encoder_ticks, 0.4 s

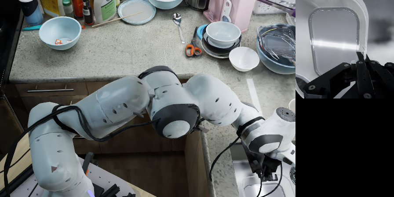R joints -46 61 -9 -80 -5 138 13, 396 -583 -109, -18 -10 -98, 83 52 -20, 4. Camera -286 -434 1137, 53 27 -81, 45 -89 0
1527,2737,1950,1134,1993,3624,2191,4

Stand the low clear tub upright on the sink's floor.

1526,2739,1951,1132,1993,3636,2192,0
